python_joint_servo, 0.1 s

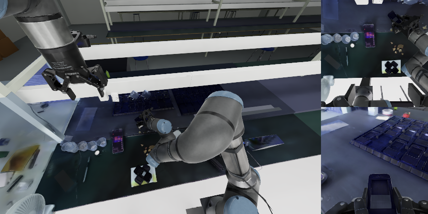R joints -44 -125 -120 28 84 5, 597 66 55, 64 49 -59, 60 -80 0, 46. L joints -88 -84 -61 -125 90 2, 377 190 518, -1 0 -100, -1 -100 0, 88. Camera 54 0 786, 67 -11 -74, -16 -99 0
right.servo_j([-0.777, -2.178, -2.092, 0.481, 1.458, 0.082])
right.gripper.move(0.046)
left.servo_j([-1.530, -1.458, -1.070, -2.190, 1.577, 0.039])
left.gripper.move(0.088)

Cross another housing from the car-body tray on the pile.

right.servo_j([-0.689, -2.064, -2.293, 0.574, 1.657, -0.061])
right.gripper.move(0.020)
